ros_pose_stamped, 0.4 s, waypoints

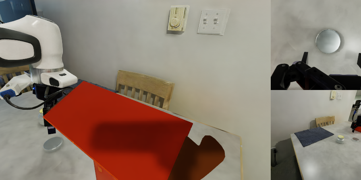R 486 23 90, -11 4 -99, 51 86 -2, 88. Camera 321 -436 416, 76 51 -41, 57 -82 3
pose: {position: {x: 0.4859, y: 0.0225, z: 0.0901}, orientation: {x: -0.266, y: -0.962, z: -0.005, w: 0.058}}
gripper: {position: 0.0878}

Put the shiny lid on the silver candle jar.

pose: {position: {x: 0.4798, y: 0.0281, z: 0.0595}, orientation: {x: -0.261, y: -0.963, z: -0.019, w: 0.062}}
gripper: {position: 0.0876}
